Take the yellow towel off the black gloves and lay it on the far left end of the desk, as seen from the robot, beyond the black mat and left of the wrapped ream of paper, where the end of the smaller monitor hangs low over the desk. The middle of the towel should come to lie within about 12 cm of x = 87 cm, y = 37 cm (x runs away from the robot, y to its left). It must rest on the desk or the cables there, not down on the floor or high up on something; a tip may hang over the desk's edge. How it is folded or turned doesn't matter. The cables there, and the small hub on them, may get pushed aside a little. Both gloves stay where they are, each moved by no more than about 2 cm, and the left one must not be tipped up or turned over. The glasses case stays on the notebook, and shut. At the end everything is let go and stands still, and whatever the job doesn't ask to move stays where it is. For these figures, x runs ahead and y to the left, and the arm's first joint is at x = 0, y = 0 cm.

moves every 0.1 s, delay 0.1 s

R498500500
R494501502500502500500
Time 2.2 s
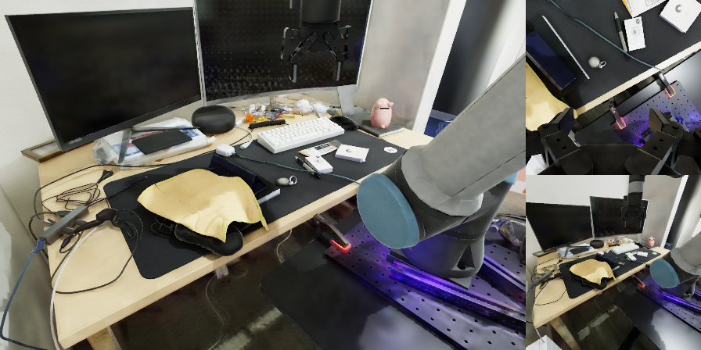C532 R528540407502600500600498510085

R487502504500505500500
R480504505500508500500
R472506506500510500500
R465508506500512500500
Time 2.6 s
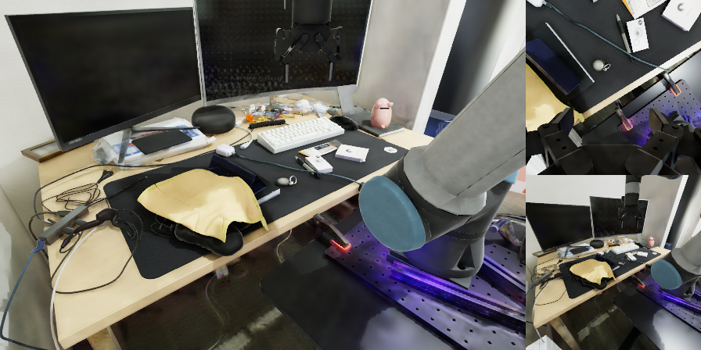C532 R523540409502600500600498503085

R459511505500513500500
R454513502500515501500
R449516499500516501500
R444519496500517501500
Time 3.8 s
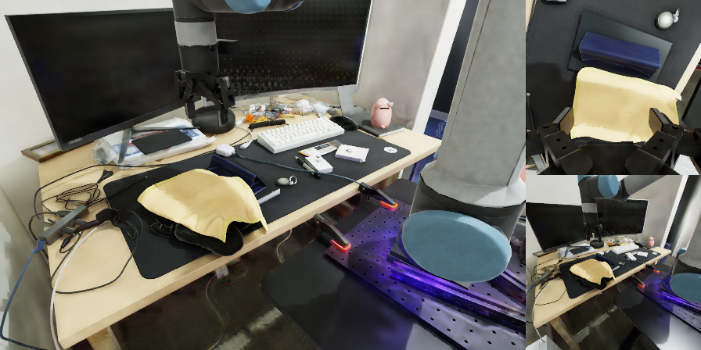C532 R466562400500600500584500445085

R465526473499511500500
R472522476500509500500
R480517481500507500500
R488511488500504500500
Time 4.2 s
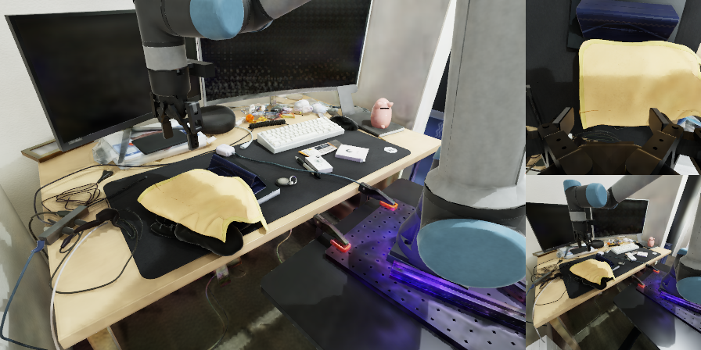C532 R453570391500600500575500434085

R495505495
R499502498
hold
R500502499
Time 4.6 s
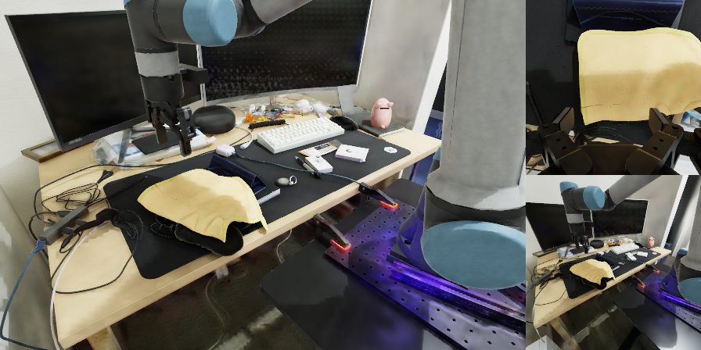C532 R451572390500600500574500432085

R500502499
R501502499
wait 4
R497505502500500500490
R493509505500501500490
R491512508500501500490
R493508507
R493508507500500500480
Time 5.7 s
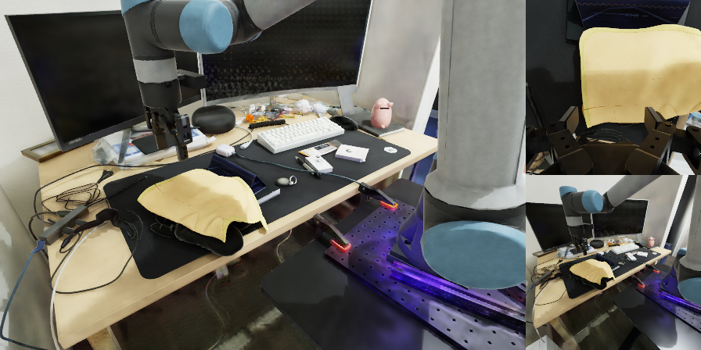C532 R449575391500600500573500432075

R491508508500500500480
R490510510500500500482
R490510510
R490510510
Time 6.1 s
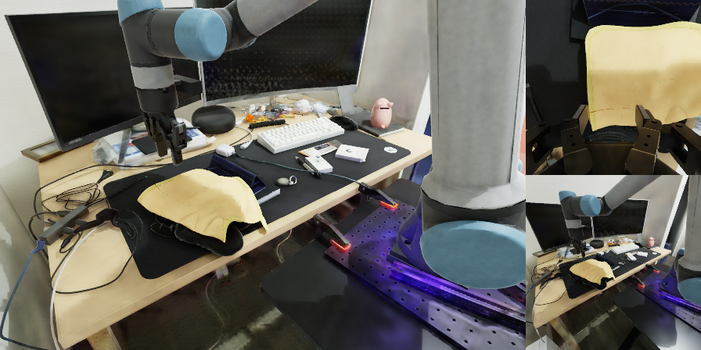C532 R446579393501600500573499432055

R489511511
R492507509500501500500
R493508508500501500486
R493509507500501500486
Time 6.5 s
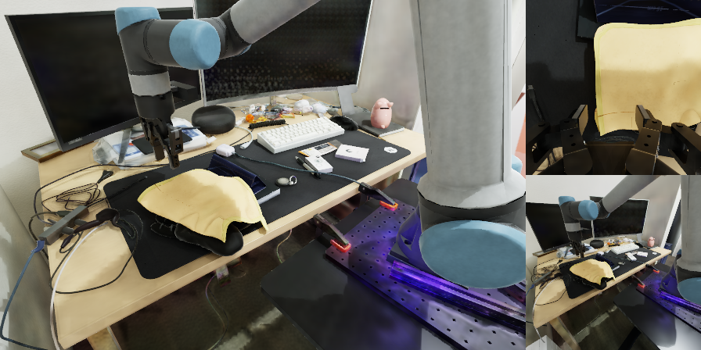C532 R443582396501600500573499432055

R492512508500501501486
R493510508
R494509507
R495509506
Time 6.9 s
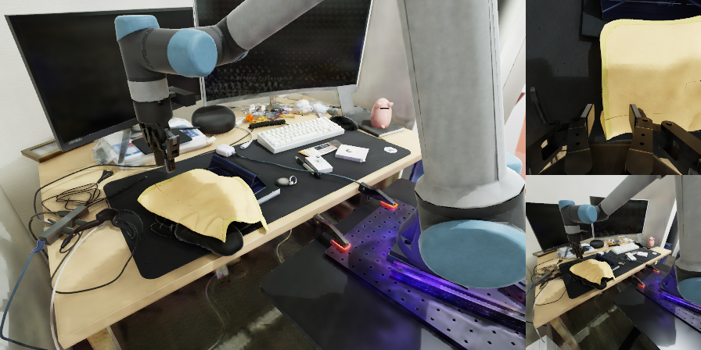C532 R441586397500600500572500431041

R495508506
R495507506
R497506505
R498506504
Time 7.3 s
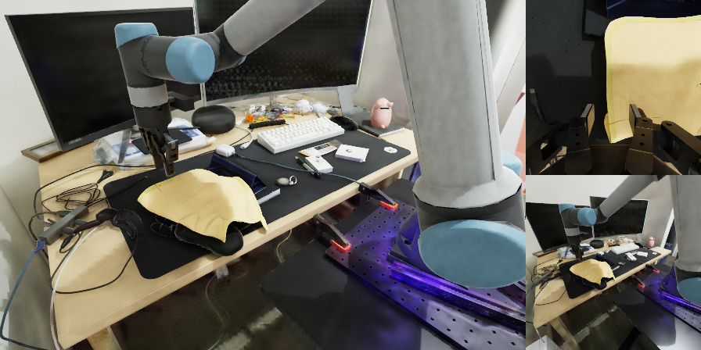C532 R440589399500600499572499431041

R499506503
R499506503
R500506502
R500506502
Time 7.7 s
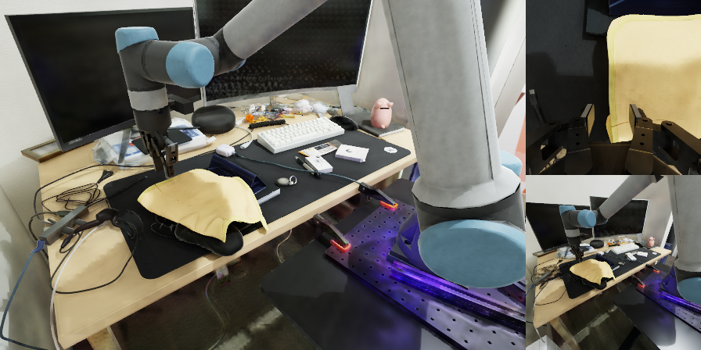C532 R439591399500600500572500431041

R500506502
R500505502
R500505502
R501504502
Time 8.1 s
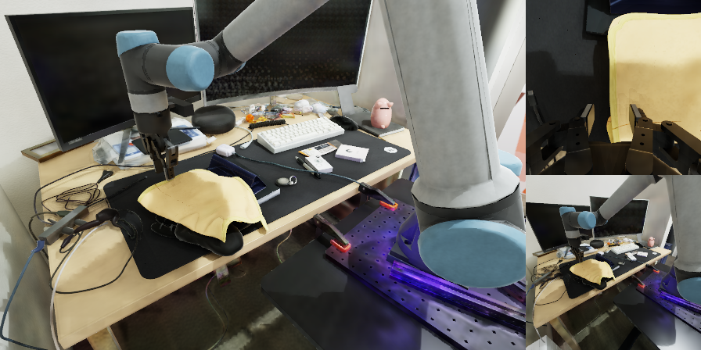C532 R439592399500600500572500431041

R501504501
R501503501
R500504501
R500504501
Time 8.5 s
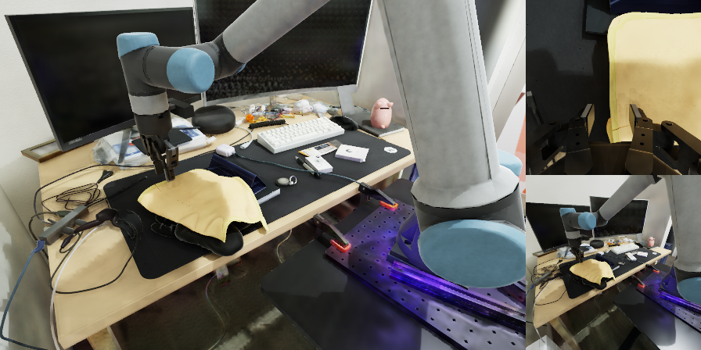C532 R439593399500600500572500431041

R501504501
R501504501
R501505501
R500504501
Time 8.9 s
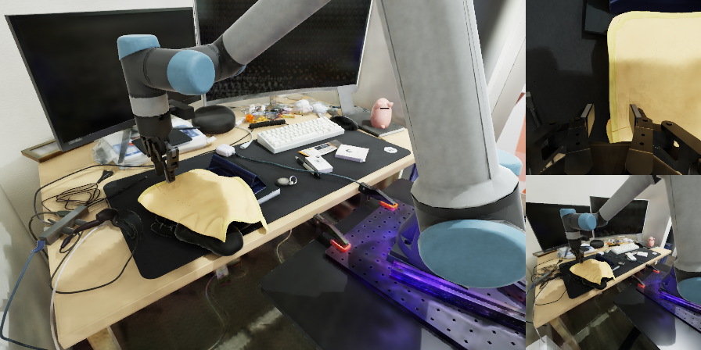C532 R439594399500600500572500431041

R501504501
R501504501
R500503501
R500502501500500500460
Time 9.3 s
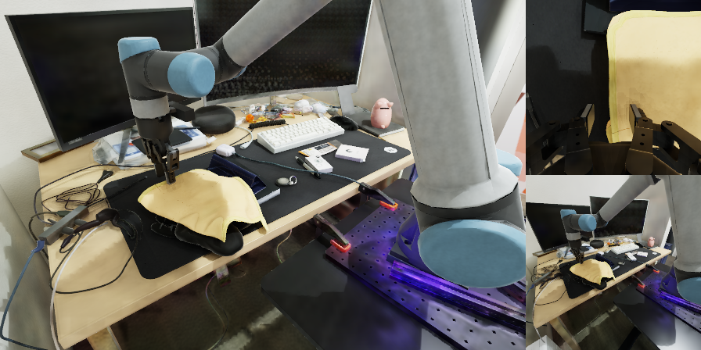C532 R439595399500600500572500431041

R500502501500500500460
R500501501500500500460
R500501501500500500475
R500501501500500500489
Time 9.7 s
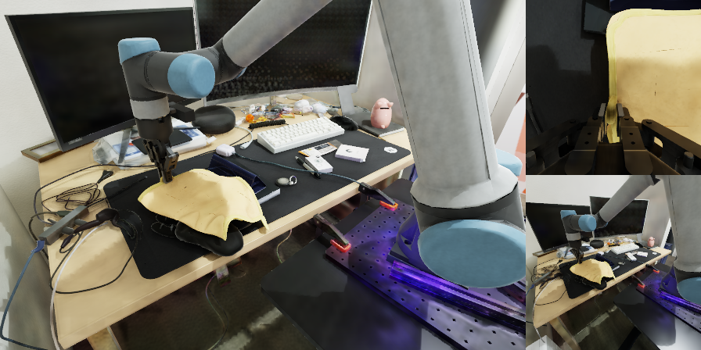C532 R439595399500600500572500431010

R500500501500500500491
R500500501500500500491
R500500501500500500491
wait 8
R501488499503500502491
R502477499505500505491
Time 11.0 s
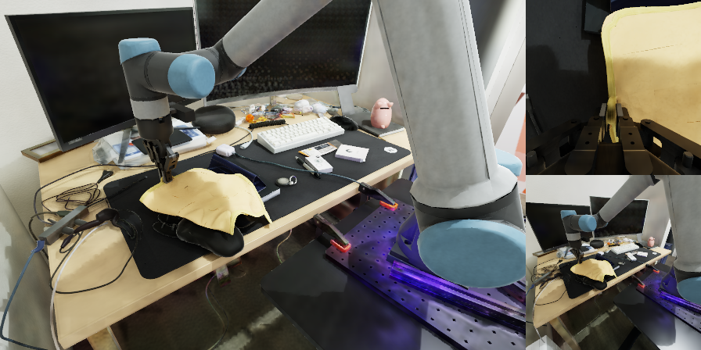C532 R439595400500600500572500431009

R503459498509500510491
R503451497512500513491
R505444494514500514491
R506445493514500515491
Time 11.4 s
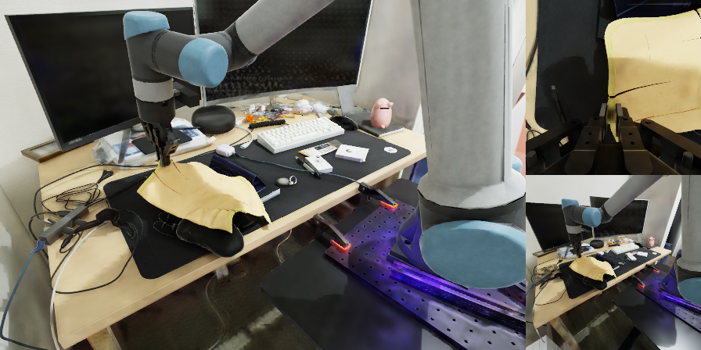C532 R440581400488599512571517432009

R507445492514500515491
R507446492514500516491
R507445492513500514491
R506445492513500514491
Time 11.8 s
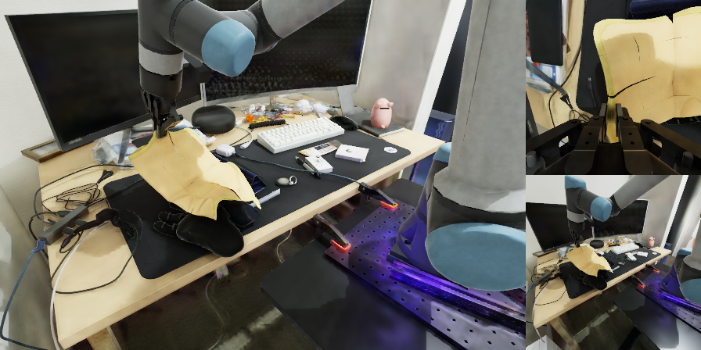C532 R442562398470591529566542437009

R504444494511500512491
R503444496509500511491
R502443497508500509491
R501442497508500508491
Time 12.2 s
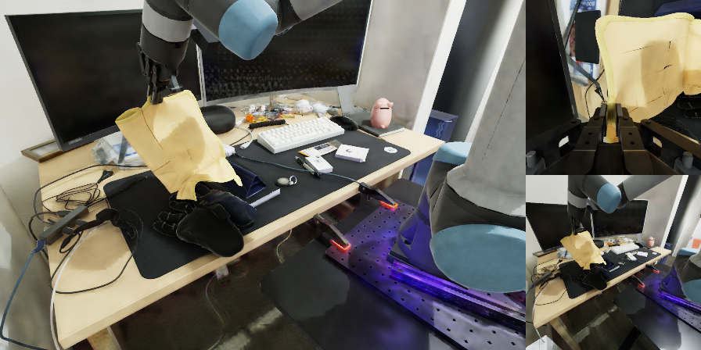C532 R443542397458581541558559444009

R500443497508500508491
R500445498507499508491
R500465498505499506491
R501483498502499503491
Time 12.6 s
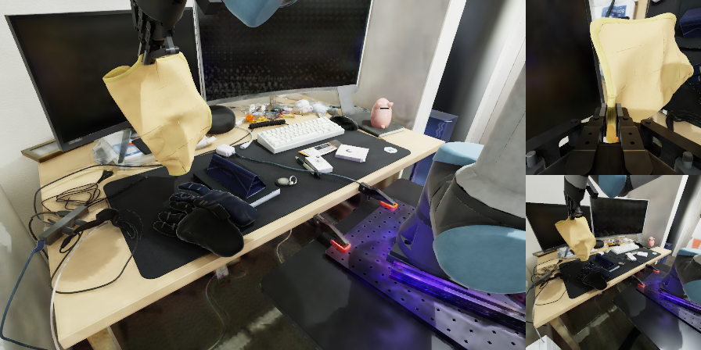C532 R443523396450572548552569450009

R501497498
R501498498
R501498498
R501498498
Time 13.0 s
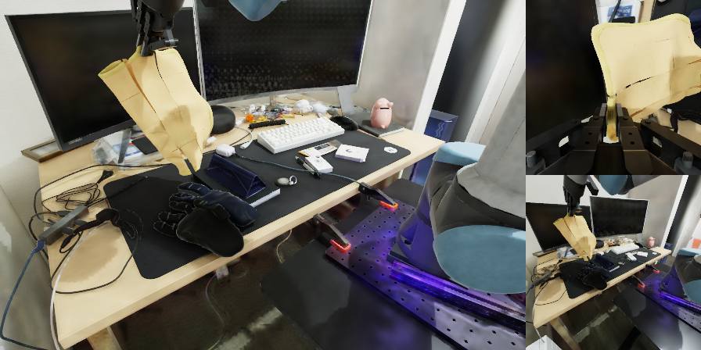C532 R443521396449571549551571451009

hold
hold
hold
hold
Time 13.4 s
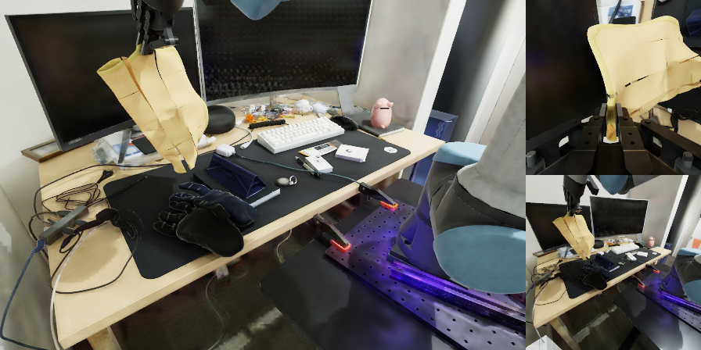C532 R443520396449571549551571451009

hold
hold
hold
hold
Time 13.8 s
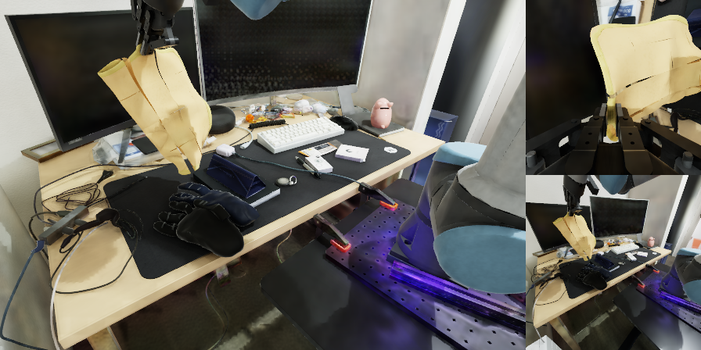C532 R443520396449571549551571451009

hold
hold
hold
hold
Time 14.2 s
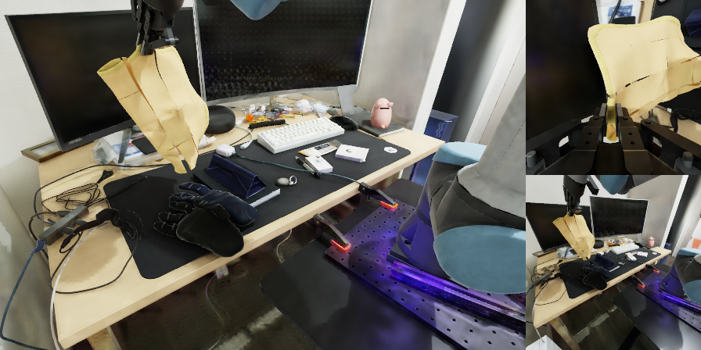C532 R443520396449571549551571451009

hold
hold
hold
hold
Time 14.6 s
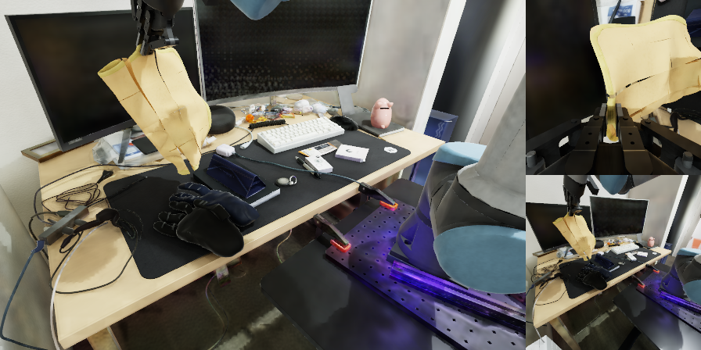C532 R443520396449571549551571451009

hold
hold
hold
hold
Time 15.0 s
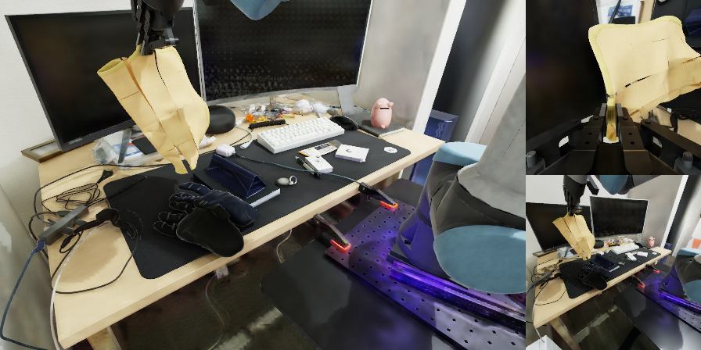C532 R443520396449571549551571451009

hold
hold
hold
hold
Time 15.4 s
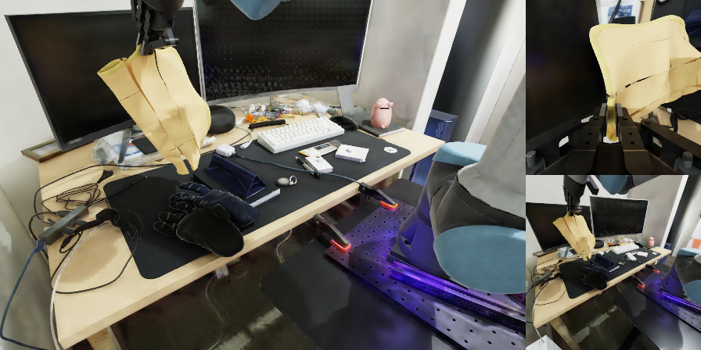C532 R443520396449571549551571451009

hold
hold
hold
hold
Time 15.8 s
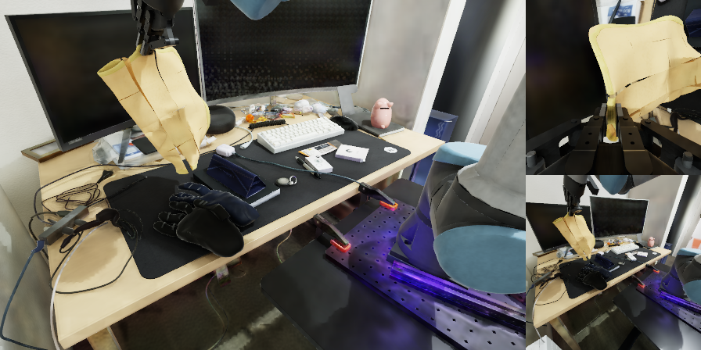C532 R443520396449571549551571451009

hold
hold
hold
hold
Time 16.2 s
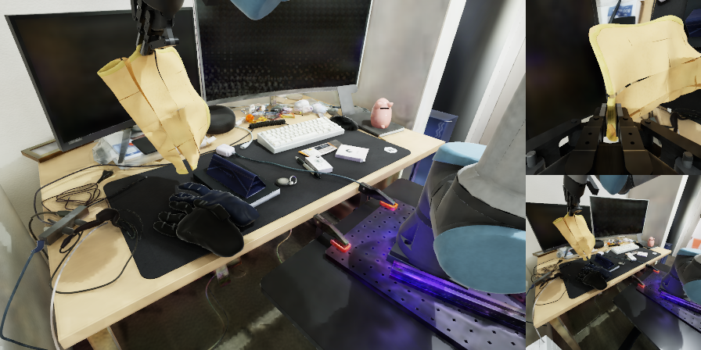C532 R443520396449571549551571451009

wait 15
R493500502
R473499505500502500491
R447500509500504499491
R422504510499506499491
R407512509499506500491
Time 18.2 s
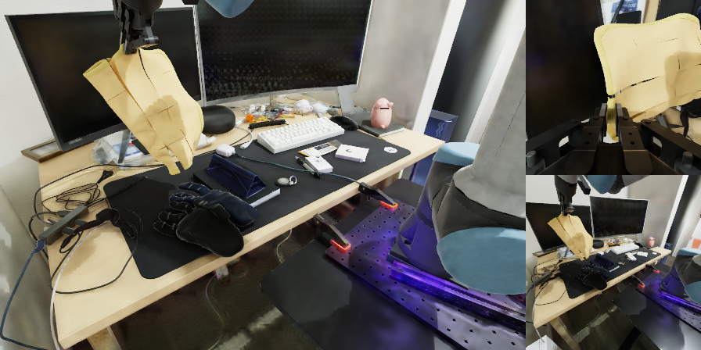C532 R431520398451571550550570449009

R399521505500506500491
R403530500501506500491
R414534495501505500491
R433534493500504501491
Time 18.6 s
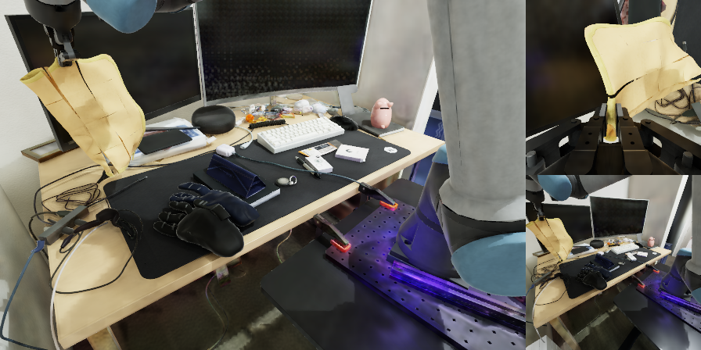C532 R397528400455571554546570446009

R457524494
R481512498
R495504500
R499502501
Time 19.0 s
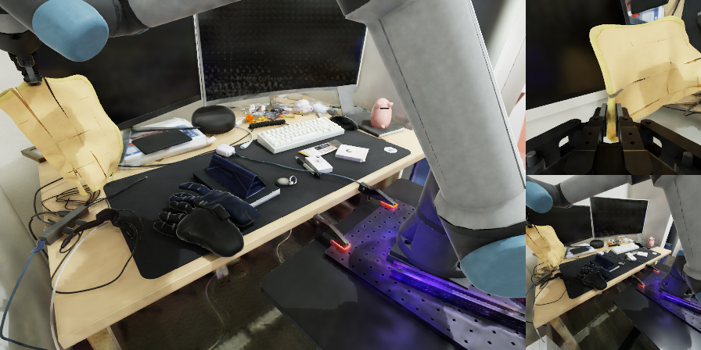C532 R382535398456571555544571445009

R499501501
R499501501
hold
hold
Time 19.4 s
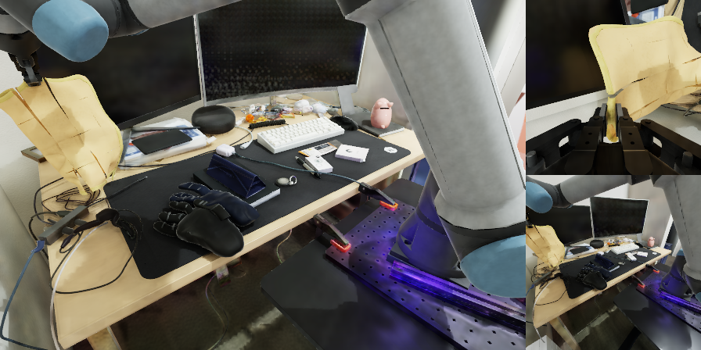C532 R382535398456571555544571445009

hold
hold
hold
hold
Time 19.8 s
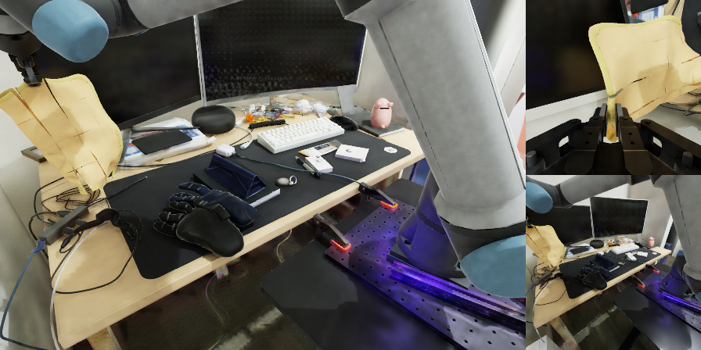C532 R382535398456571555544571445009

hold
hold
hold
hold
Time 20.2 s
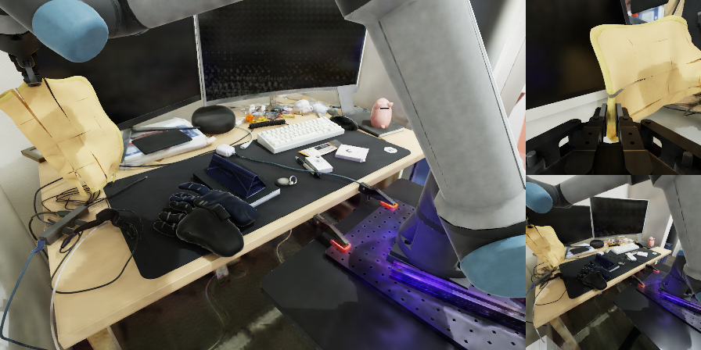C532 R382535398456571555544571445009

hold
hold
hold
hold
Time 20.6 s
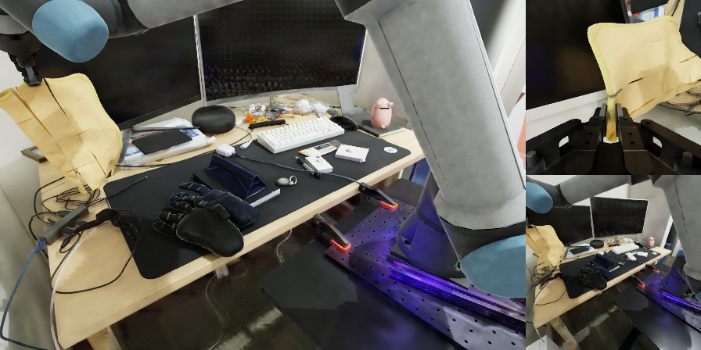C532 R382535398456571555544571445009

hold
hold
hold
hold
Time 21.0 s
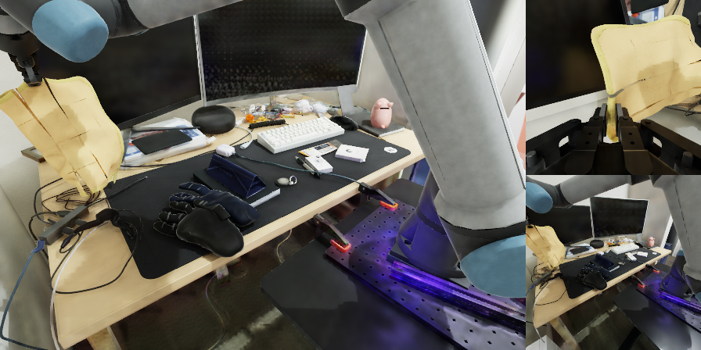C532 R382535398456571555544571445009

hold
hold
hold
hold
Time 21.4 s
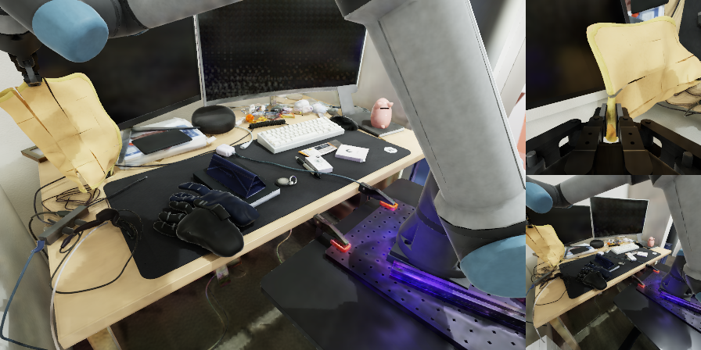C532 R382535398456571555544571445009

hold
hold
hold
hold
